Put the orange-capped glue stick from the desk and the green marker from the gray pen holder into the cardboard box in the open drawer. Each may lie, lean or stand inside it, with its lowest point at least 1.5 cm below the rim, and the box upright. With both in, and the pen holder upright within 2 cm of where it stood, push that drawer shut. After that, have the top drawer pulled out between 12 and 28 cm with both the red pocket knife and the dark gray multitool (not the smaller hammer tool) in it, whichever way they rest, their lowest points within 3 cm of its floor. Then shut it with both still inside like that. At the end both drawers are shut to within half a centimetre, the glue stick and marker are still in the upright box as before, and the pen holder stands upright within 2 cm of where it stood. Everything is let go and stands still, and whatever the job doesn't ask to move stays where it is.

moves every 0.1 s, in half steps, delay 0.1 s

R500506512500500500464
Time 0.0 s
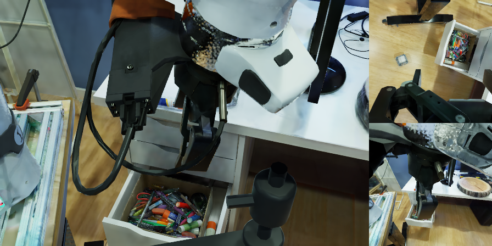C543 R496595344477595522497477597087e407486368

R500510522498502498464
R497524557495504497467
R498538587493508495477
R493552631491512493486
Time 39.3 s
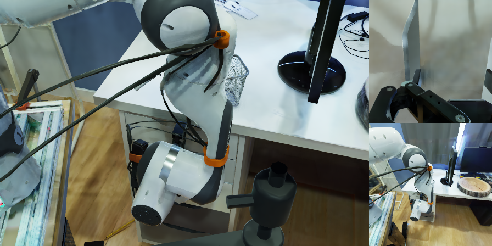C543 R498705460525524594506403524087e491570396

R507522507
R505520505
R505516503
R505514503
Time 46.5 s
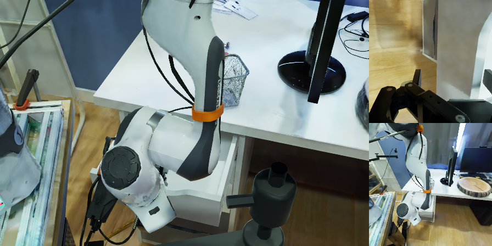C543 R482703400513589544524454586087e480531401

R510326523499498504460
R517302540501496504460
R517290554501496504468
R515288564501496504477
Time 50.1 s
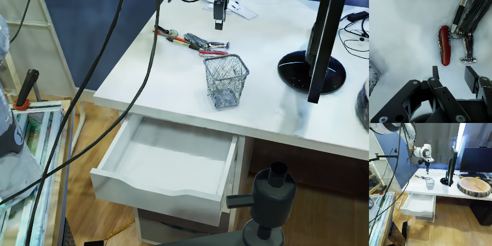C543 R523650516499600500523500597043e455530433

R503492495
R503494495
R501496494
R499496494
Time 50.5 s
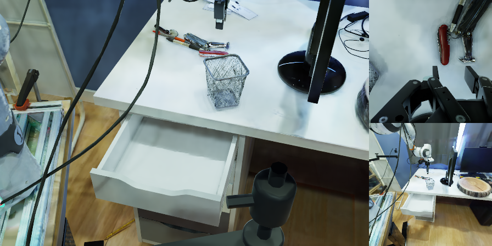C543 R524649516499600500523500597043e455530433

R497496496
R497496496
R495496497
R495496497
R494508499500498500500
R492520499500494500500
R487554504500488500500
R481584509500480498500
R484614515502480498500
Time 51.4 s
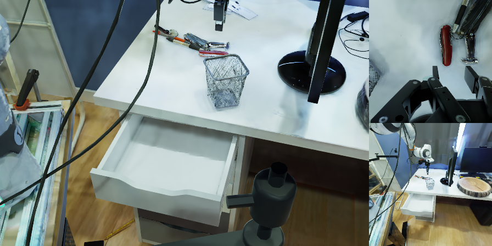C543 R523651515499600499522501598043e456531434

R489632520504482497500
R495622519504488497500
R505604519506490497500
R512576522506494497500
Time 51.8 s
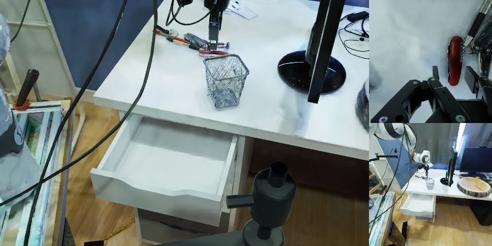C543 R519669514498600497515503599043e457538437

R512556526506494497500
R512536526506496497500
R512524524506496497500
R509520521506496497500
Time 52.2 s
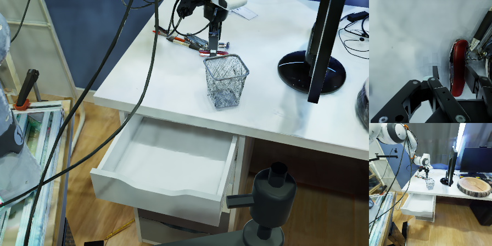C543 R520673515499600497514503599043e458543438

R509520517506496497500
R509518517506496497500
R507516515
R504512512
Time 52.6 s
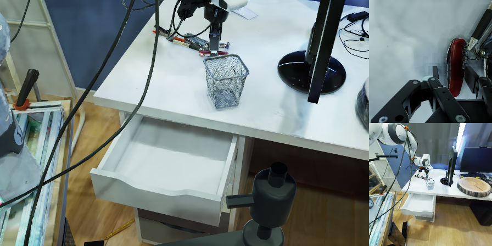C543 R520675516500600499513501599043e458544438

R503506508
R503500504
R502496500
R502496498
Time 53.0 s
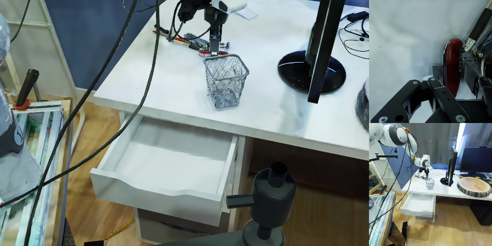C543 R521676517500600500512500599043e458546439

R499496496
R497498496
R495498497
R495498497
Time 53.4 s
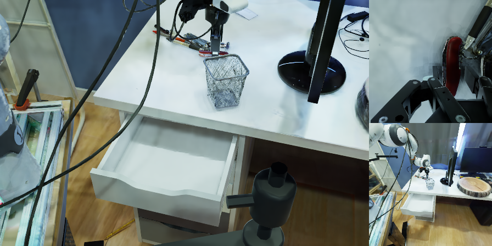C543 R521676517500600500513500599043e459546439

R495498497
R497498496
R497498496
R497498496498500500460
R497498496498500500460
R497498496498500500460
R497498496498500502469
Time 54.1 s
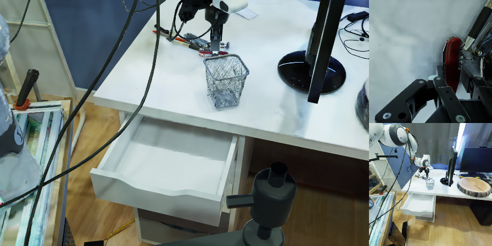C543 R521676517500600500512500599027e459546439

R497498496498500502477
R497498496498500502477
R497498496498500502477
R497498496
hold
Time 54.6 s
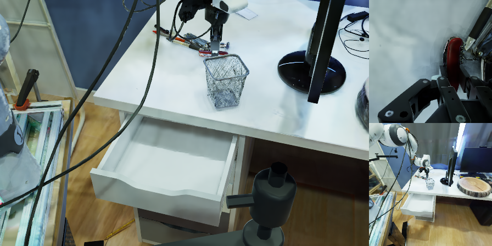C543 R521676517500600500512500599023e459546439

hold
hold
R502486502
R502474502
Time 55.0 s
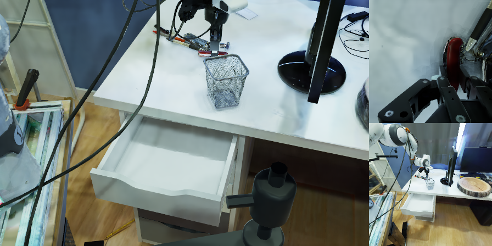C543 R520676517499600499512501599023e459546438

R497440496
R492410491502498498490
R465406457502492498490
R436412421502486498490
